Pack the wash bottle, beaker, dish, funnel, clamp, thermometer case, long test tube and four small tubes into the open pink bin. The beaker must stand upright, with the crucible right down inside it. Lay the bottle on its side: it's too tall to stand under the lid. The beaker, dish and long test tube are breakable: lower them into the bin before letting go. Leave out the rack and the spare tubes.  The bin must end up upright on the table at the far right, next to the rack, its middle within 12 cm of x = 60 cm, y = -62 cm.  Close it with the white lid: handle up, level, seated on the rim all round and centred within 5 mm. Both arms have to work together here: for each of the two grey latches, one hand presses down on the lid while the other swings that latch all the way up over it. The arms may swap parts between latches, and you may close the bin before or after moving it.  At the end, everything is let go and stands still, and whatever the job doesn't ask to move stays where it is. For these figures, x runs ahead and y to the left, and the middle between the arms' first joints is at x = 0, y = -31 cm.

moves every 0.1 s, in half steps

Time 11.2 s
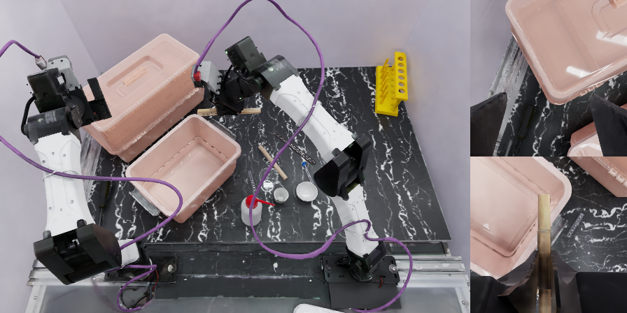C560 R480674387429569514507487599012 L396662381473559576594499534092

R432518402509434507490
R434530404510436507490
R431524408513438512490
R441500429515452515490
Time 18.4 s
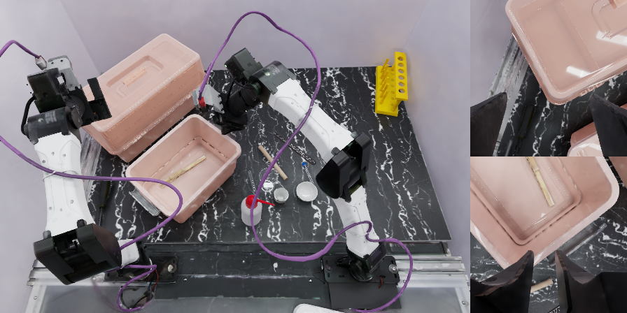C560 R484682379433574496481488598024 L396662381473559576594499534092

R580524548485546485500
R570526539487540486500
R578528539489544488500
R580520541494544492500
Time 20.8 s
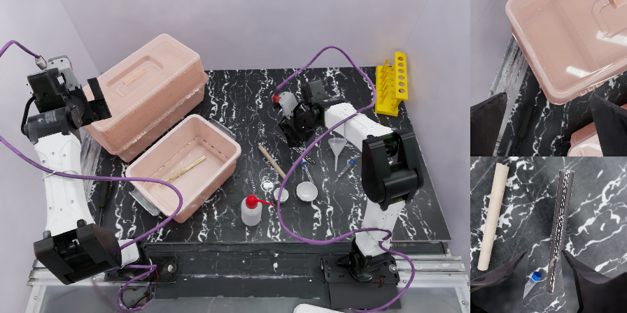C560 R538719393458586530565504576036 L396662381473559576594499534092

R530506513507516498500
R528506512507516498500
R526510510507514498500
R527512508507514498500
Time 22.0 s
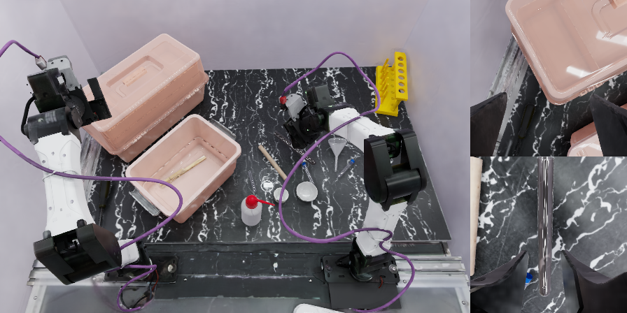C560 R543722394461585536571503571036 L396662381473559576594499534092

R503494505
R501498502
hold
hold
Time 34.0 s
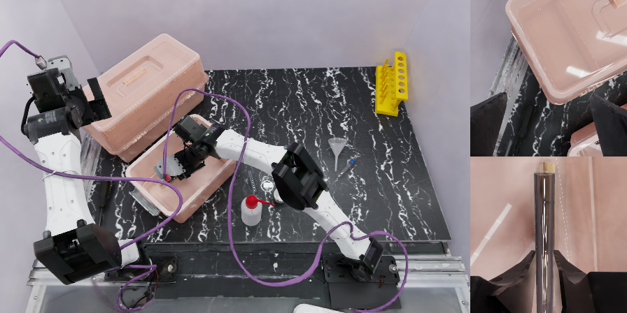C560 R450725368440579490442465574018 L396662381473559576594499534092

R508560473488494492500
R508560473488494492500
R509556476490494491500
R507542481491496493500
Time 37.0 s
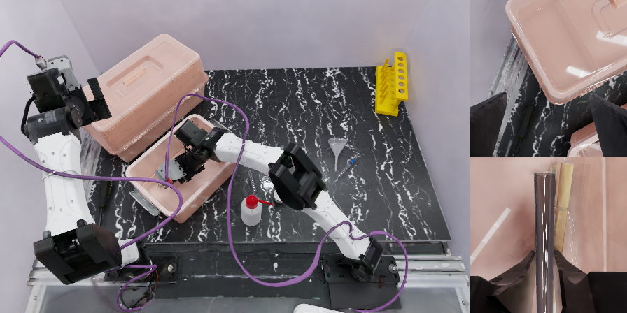C560 R448729367438578487440464572018 L396662381473559576594499534092

R520522481491502489500
R520520481491502487500
R520520481491500487500
R518502482491502489500
R515484483491500489500
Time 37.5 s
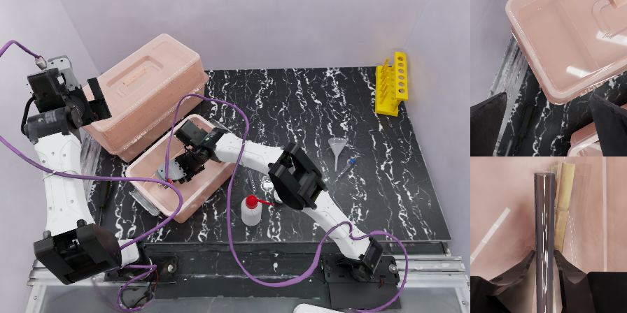C560 R448729367438578487440464572018 L396662381473559576594499534092

R518470482491502489500
R518460482493502490500
R521468483494502490500
R514460494
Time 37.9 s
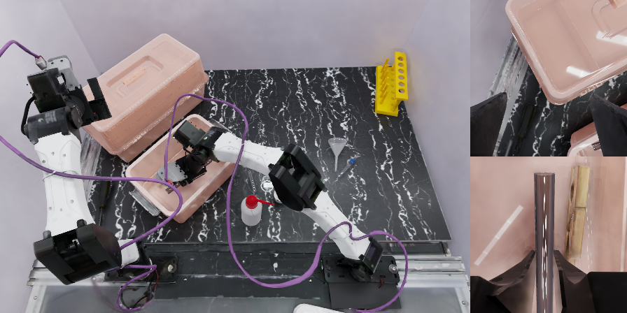C560 R451730363444581482437473573018 L396662381473559576594499534092

R508454502
R502452507503504503500
R502452507503504505500
R500450508505504505500
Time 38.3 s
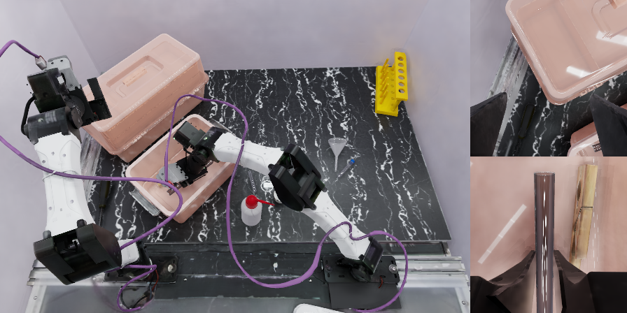C560 R452730362445582481437474573018 L396662381473559576594499534092

R499450510505504505500
R499450510505504505500
R500452508505504505500
R497452510506504508500
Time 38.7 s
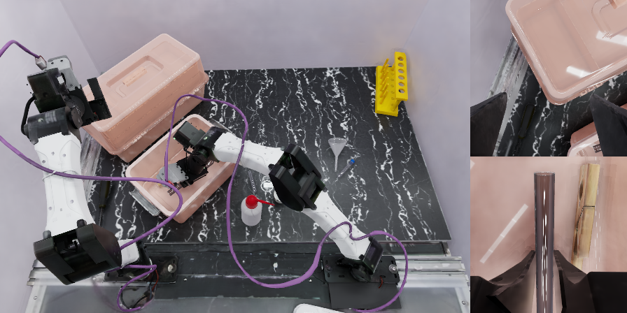C560 R453729362446582481437475573018 L396662381473559576594499534092

R495454511506502508500
R497468510505502505500
R500490508
R501510504
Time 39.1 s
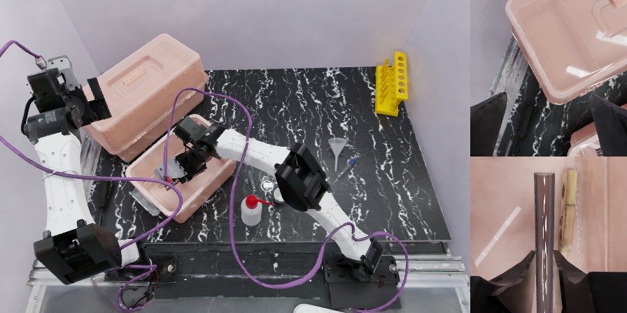C560 R452722363442580483438471573018 L396662381473559576594499534092

R501514504
R499514502
R499512502
R499512502
R499512502
R499512502
R499512502
R499512502
R500512500
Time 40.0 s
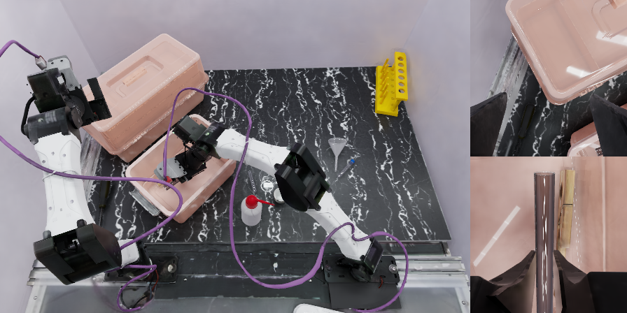C560 R451723363442580484439470573018 L396662381473559576594499534092

R501512498
R501508498
hold
hold
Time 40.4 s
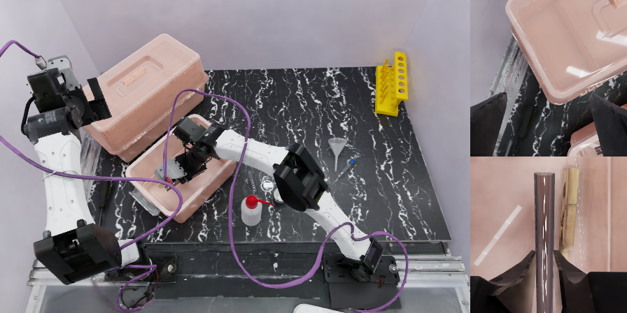C560 R452724363443581484438471573018 L396662381473559576594499534092

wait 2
R500508500
R500518500
R500526500
R500534500
R502536499
R504538499
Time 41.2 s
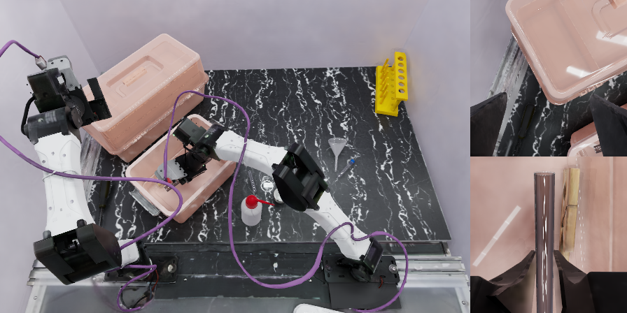C560 R451726363443580484438471573018 L396662381473559576594499534092

R502536499
R501536498
R500536500
R499536502
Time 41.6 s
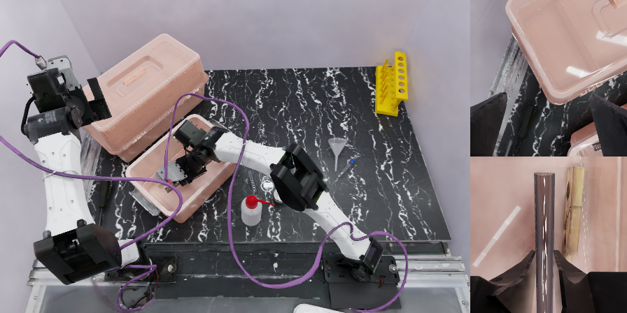C560 R451729363443580484438471573018 L396662381473559576594499534092

R499534504
R499526502
R498516499
R498510501
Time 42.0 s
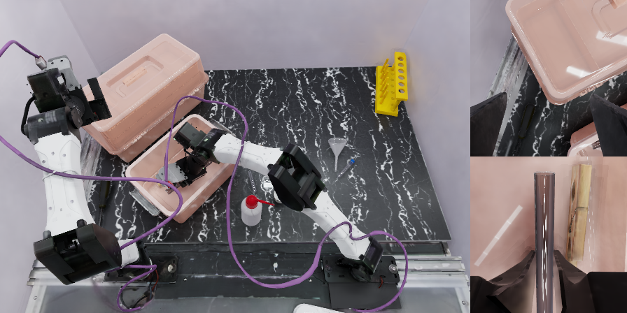C560 R451731363443581483438472573018 L396662381473559576594499534092

R498510501
R499510502
R498510501
R500510500
R501510498
R503510497
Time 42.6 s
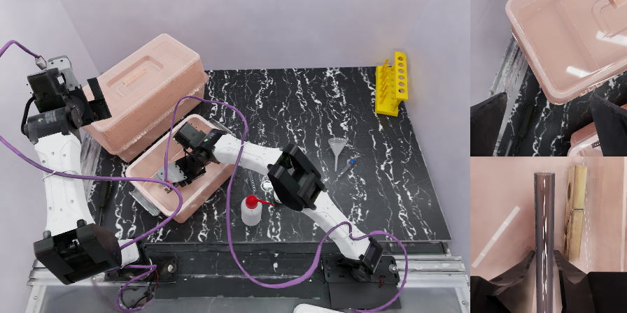C560 R450731364442580484439470573018 L396662381473559576594499534092

R505510497
R505510495
R507510496
R507510496
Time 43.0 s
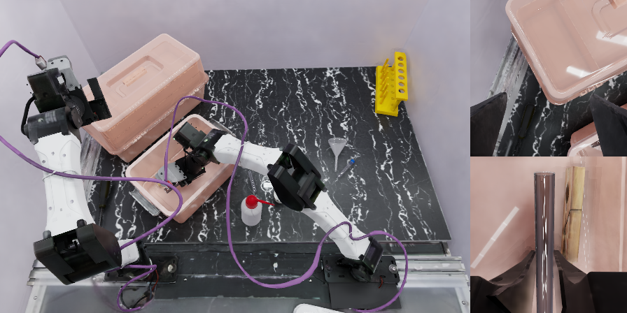C560 R450731364442580484439470573018 L396662381473559576594499534092

R507510496
R508510494
R508510494499500496514
R508510494499500496512
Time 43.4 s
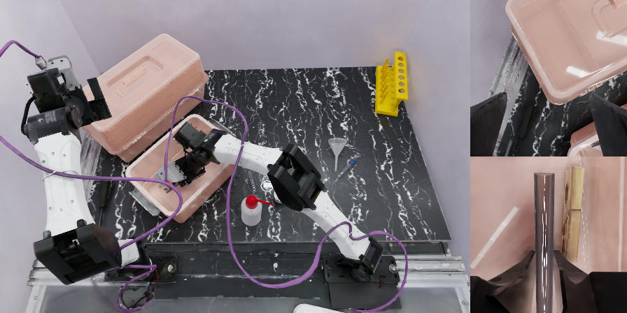C560 R449731365441579485439468573024 L396662381473559576594499534092

R508510494497500495510
R515514492496500493500
R517514492494500492500
R517514490494500492500
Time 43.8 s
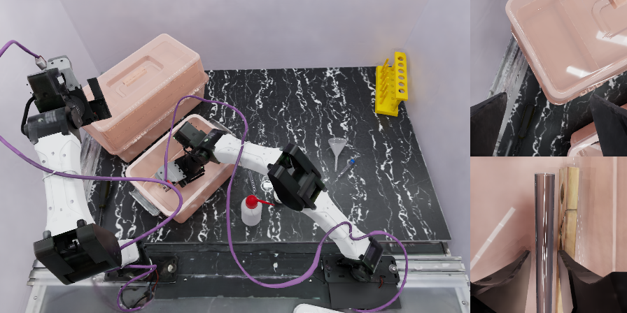C560 R449730365440579486440467573030 L396662381473559576594499534092

R521488491495502495500
R526460491495504495500
R530432490497508497500
R532402490498510499500
R534378491499512502500
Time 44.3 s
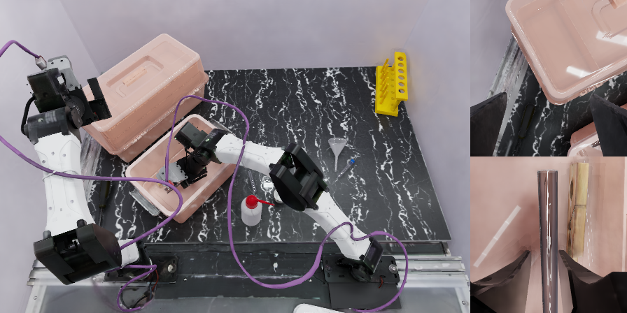C560 R452729363443580485440471574029 L396662381473559576594499534092

R528354496500514506500
R525340499504516509500
R528340497502518509500
R523364500504514507500
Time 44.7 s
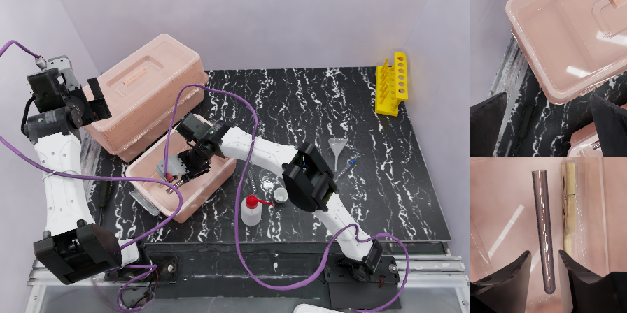C560 R455716362442580487444472578029 L396662381473559576594499534092

R526364497502516507500 L520496502498506499500
R531360494502518507500 L541494503494514498500
R537348488502522507500 L560490507492520498500
R529358492504518509500 L551490504494516498500
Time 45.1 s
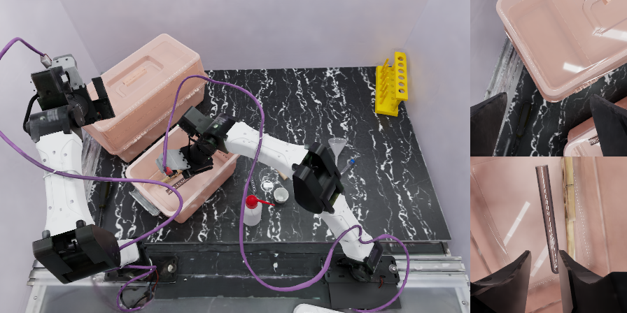C560 R459708360443582489449475582029 L400661381476560577595499530092

R518376497507514512500 L535492502496512499500
R526382489504516509500 L544502500492514498500
R540382478500520506500 L566504502490522497500
R551368469498524506500 L588506506489530495500
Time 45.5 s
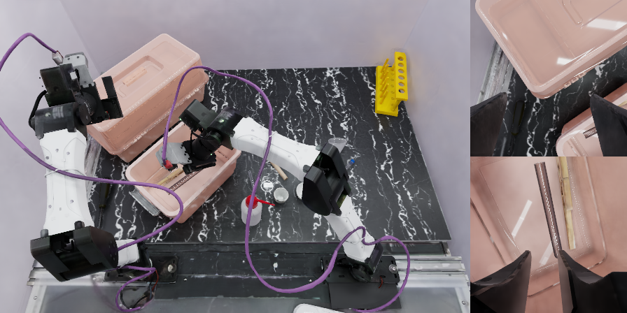C560 R463699359443582492455476586029 L406662382482562576597499523092

R543374473500520506500 L574504504491526495500
R553382467498524506500 L574508502489526495500
R560400457496528501500 L580510502489528495500
R569408449492532498500 L596514505487534494500
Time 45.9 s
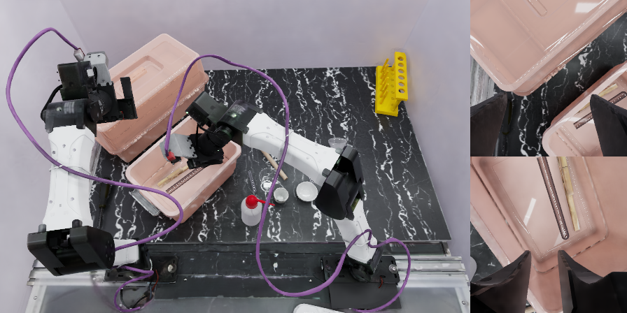C560 R469689356443582497464479591029 L417663383493566575599498511092

R578414439490534497500 L607516503487538494500
R581422436490536499500 L606518501485536494500
R587432435490536499500 L604516498485536494500
R586442437490538499500 L604516498485536494500
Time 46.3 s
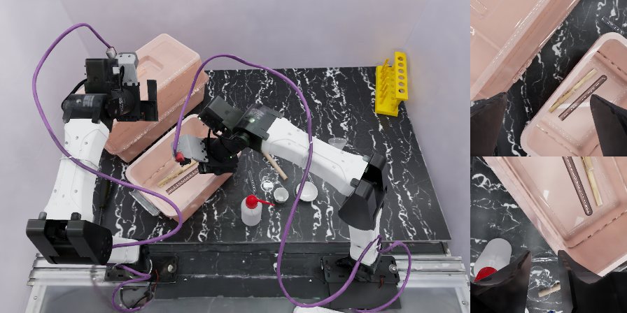C560 R481683347446584500478486597029 L432666384507570571600497494092

R584448439491536502500 L603518496485536494500
R584456439493536502500 L604520494485536494500
R561460455496528505500 L575512492489526495500
R556462458498528508500 L575512492491528495500
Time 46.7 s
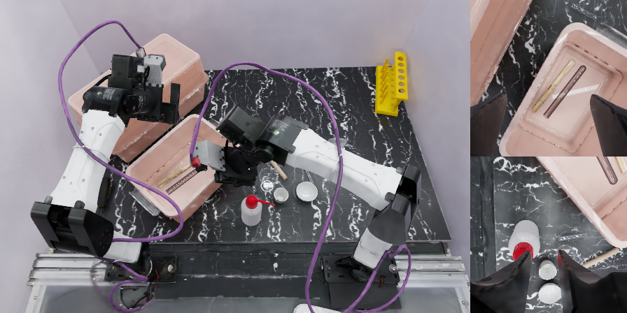C560 R492681338449586503492491599029 L446670384518575564598494479092

R556466456498528508500 L579510491491528495500
R569476449496532507500 L596514492490534493500
R550466462499524510500 L581510492489528495500
R550464464502526513500 L580514489489530495500
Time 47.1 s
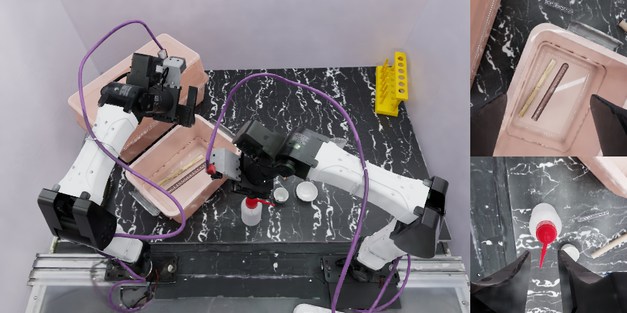C560 R502682331451587506504495600029 L457673384527577558594491468092

R552472463502526513500 L580512488489530495500
R566486450499530510500 L596516486489534495500
R550478462501524513500 L579514485491530495500
R547476466502526515500 L580516483489532495493
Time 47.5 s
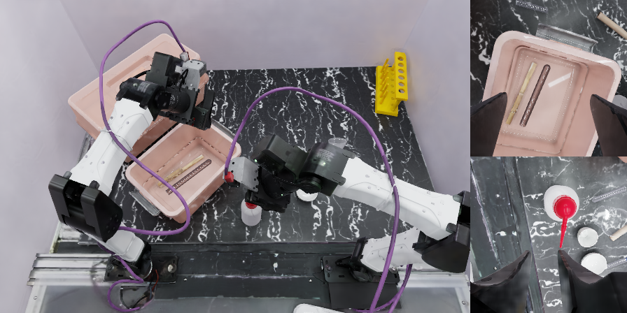C560 R511683324450586509514498599029 L468676384535579550589488457091

R552484465502526515500 L582514484491532495493
R565496456501528513500 L594516485490536493495
R549486468502524513500 L580514483491532495500
R538482476502522515500 L581516479491532495489
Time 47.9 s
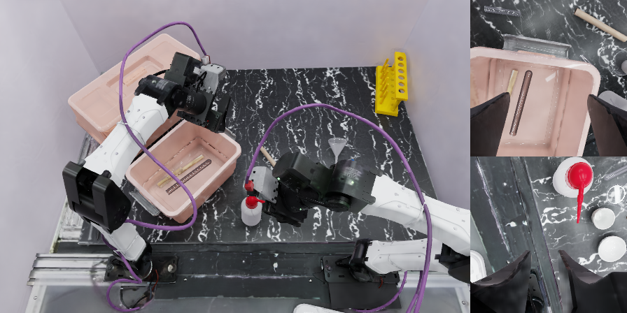C560 R520684317449585513524500597029 L479680383542580542583484447084

R536488477501522511500 L583514480491532493489
R546502471500522508500 L596516477491536493492
R535492479502518509500 L579516479491532493500
R523484492504514509500 L579520477491532493489
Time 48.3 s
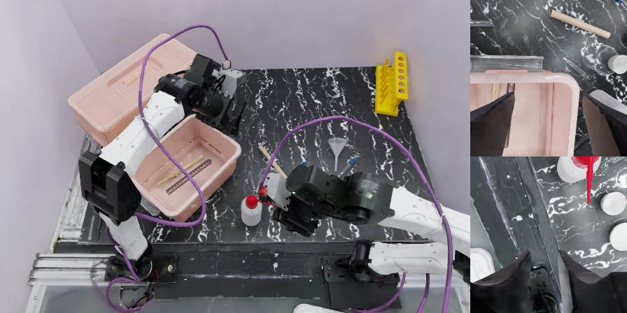C560 R525686313448584516531502595029 L490683381548581533576480438074

R510482501504510507500 L579518477491534493489
R505488504503506503500 L594518477492538491492
R503488503503504503500 L577516476494532492500
R503486503505504504500 L578524468491532493489
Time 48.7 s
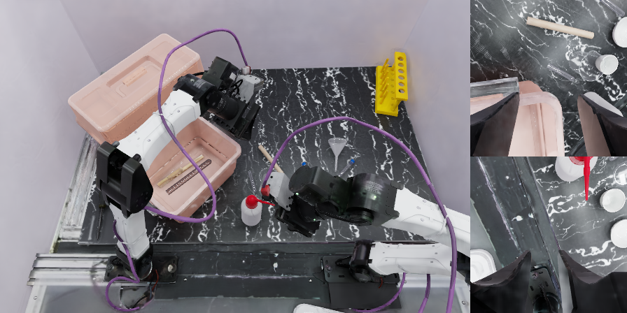C560 R526686313448584517534502594029 L501688379553582523567477430064

R501486502505502504500 L578524468492532491489
R502486501 L592528470492538491491
R501486502 L576522474492532491500
R499490502 L576526467492534491488
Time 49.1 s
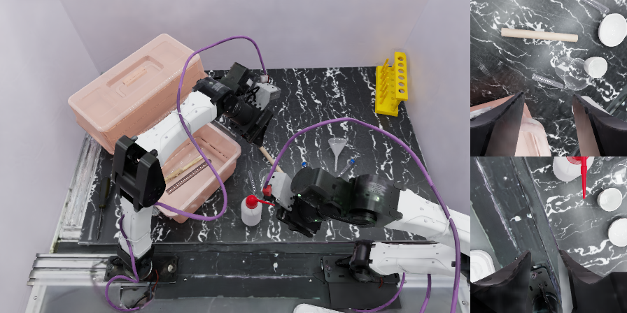C560 R526685313448583519534500594029 L511693377556582513558473424053

R498492501 L572526464493532490489
R498492501 L586530460491536489492
R498492501 L572524466493530490500
R498494501 L573530463493532490489
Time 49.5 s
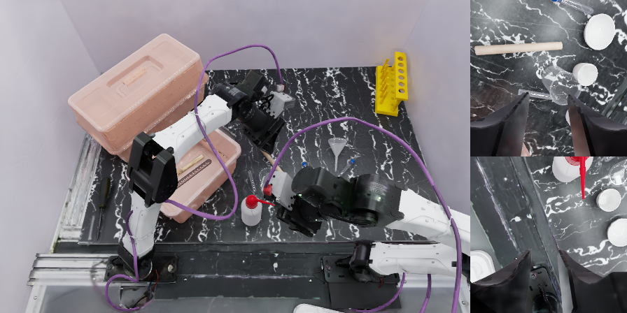C560 R526685313447583519534500594029 L520699373558581503549469419042

L570532460491534489489
L580536458491536487492
L568528465493530488500
L566536457491530489495
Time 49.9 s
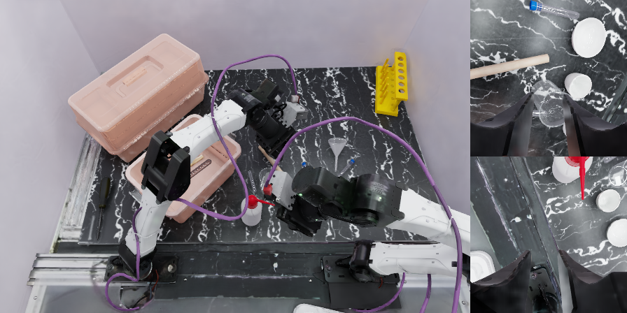C560 R526684313447582519534500594029 L528707370559580494539464415033

L564530458491530489495
L567528461493530488500
L563530462493528490500
L544520463492524491500
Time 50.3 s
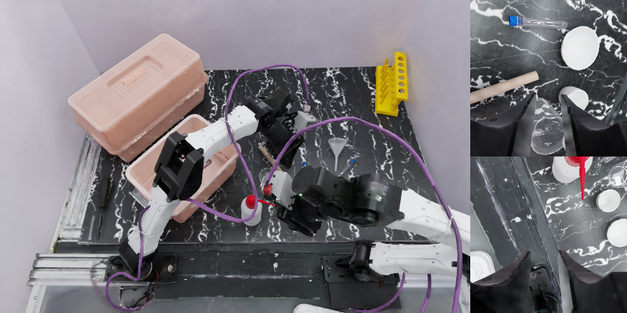C560 R526684313447582519534500594029 L535713367560579486530461413029

L538512469494520490500
L531508471494518490500
L531508471494516492500
L533510472494516492500
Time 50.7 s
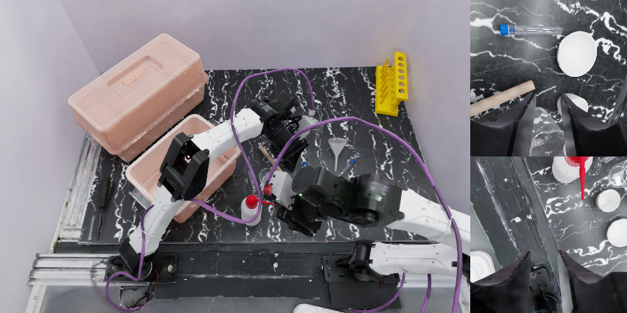C560 R526684313447582519534500594029 L538715366560578483527460412029

L531510471494516492500
L529510473494516492500
L526506474494514492500
L528506475496514493500
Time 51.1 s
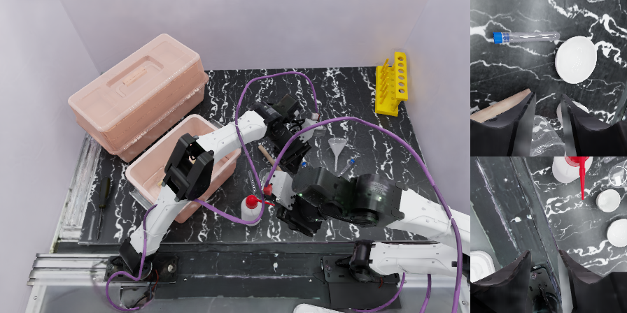C560 R526684313447582519534500594029 L540718365560578480524459412029

L526502474496514493500
L522498475496512493500
L519496478496512493500
L514494479496510493500
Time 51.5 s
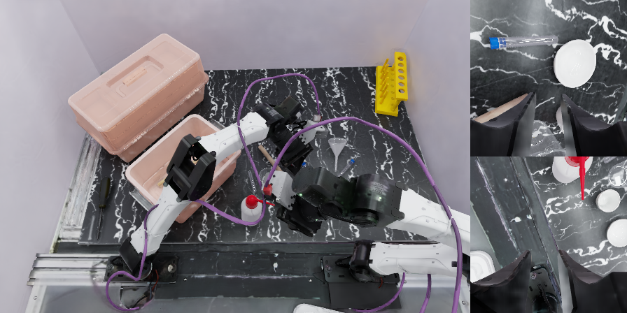C560 R526684313447582519534500594029 L541719364560577480523459412029

L514494479495510495500
L514494479495510495500
L512496480495510495500
L505498483497508497500
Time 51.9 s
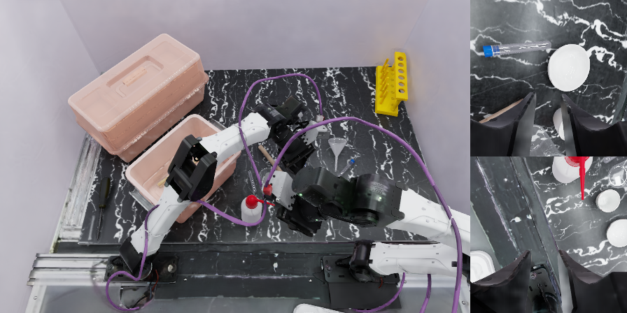C560 R526684313447582519534500594029 L543718362562575477519458411029

L499502489
L495502495
L494504498
L494504498
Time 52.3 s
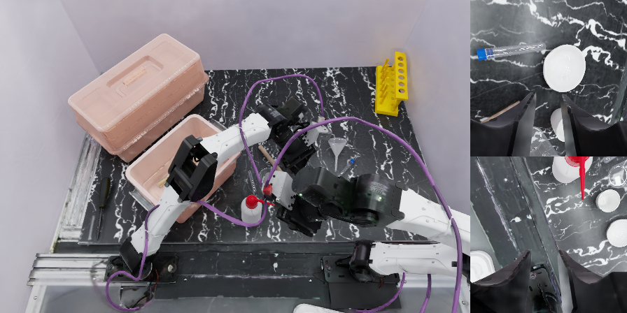C560 R526684313447582519534500594029 L544718361562575476517457411029

L494504498
L496504501
L496504501
L498502501
L498502501
hold
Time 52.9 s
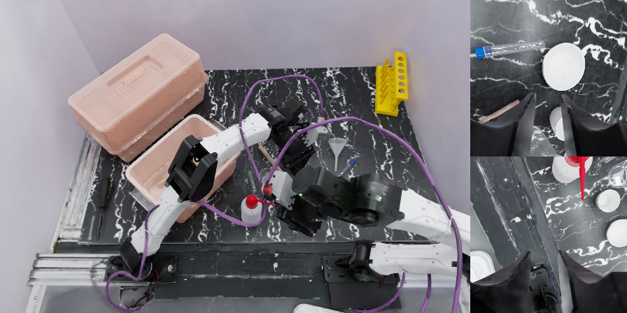C560 R526684313447582519534500594029 L543718361561575475517457411029

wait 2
L504506499
L509508496
L512512495
L516514494
L521514493
L522510496
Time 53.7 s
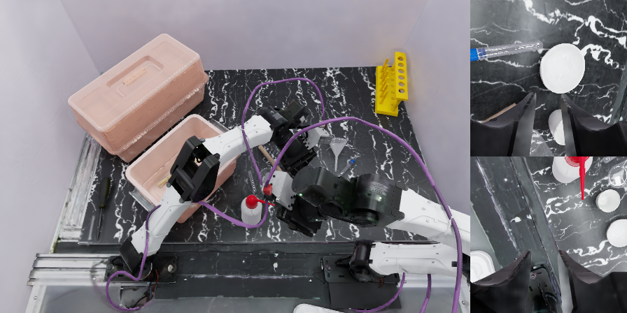C560 R526684313447582519534500594029 L544720359560575473516456412029

L521510500
L522510504
L522510504503494497500
L519510505502494499500
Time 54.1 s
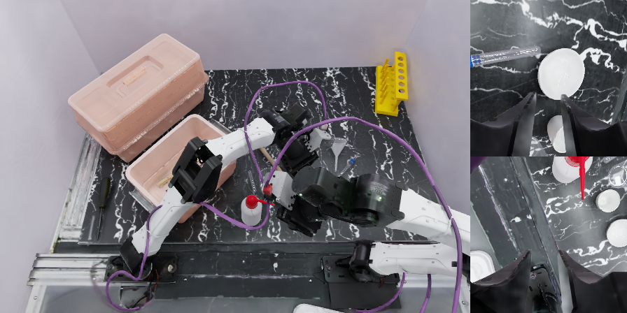C560 R526684313447582519534500594029 L546722359560575473516456412029

L517514505502494499500
L516518502
L517520505
L513518504
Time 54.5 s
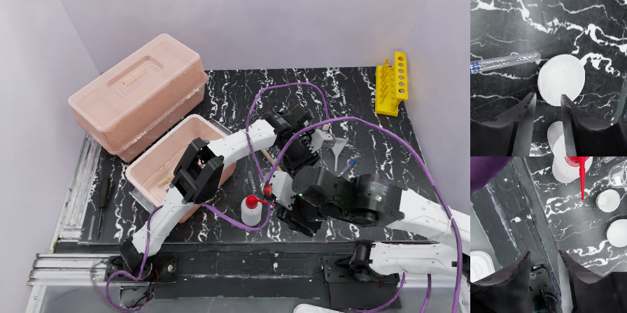C560 R526684313447582519534500594029 L547723358561575473516456412029

L512522503
L512524503
L512526503
L512524503
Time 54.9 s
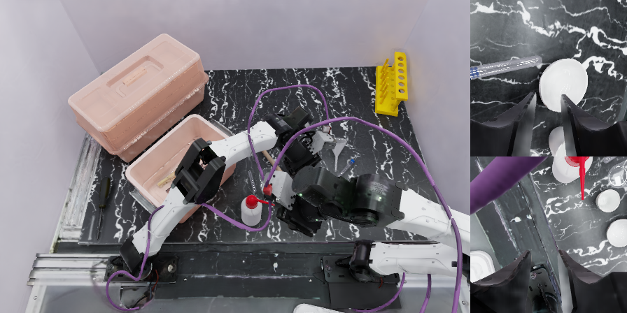C560 R526684313447582519534500594029 L548725358561574473516456412029

L510526503
L512524503
L512526503
L512524503
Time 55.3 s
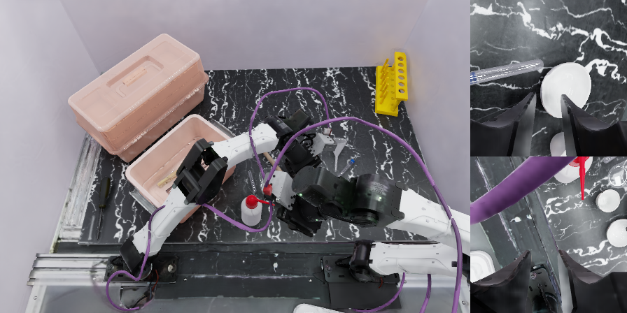C560 R526684313447582519534500594029 L549727358561574473516455412029

L510524503
L509526505
L509528505
L507524504
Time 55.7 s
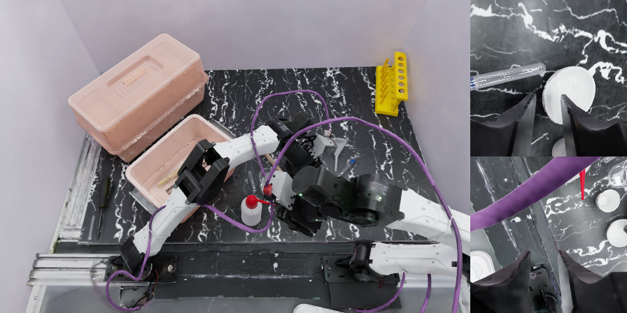C560 R526684313447582519534500594029 L550729358561574473516455412029

L505526504
L505524504
L505528505
L500500500500500500500
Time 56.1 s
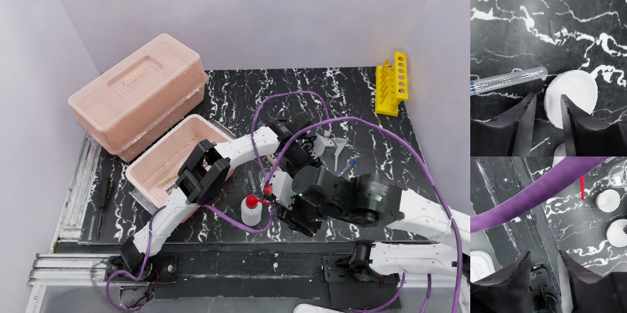C560 R526684313447582519534500594029 L550730358562574474516455412029

L500500500
hold
hold
L500502500500500500494
L500502500500500500494
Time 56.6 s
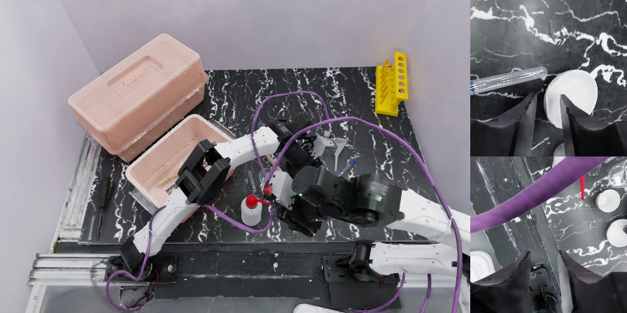C560 R526684313447582519534500594029 L550730358562574473516455412026

L500500500500500500488
L501500502500500500488
L501498502501500498488
L503498503502500499492
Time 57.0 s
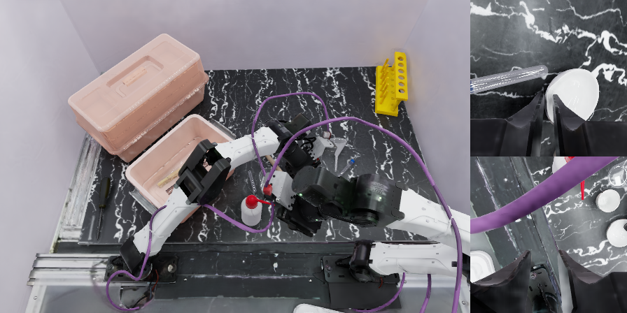C560 R526684313447582519534500594029 L550731357561574473516454412010

L503494503503500497493
L503494503503500497495
L503494503503500497495
L503494503
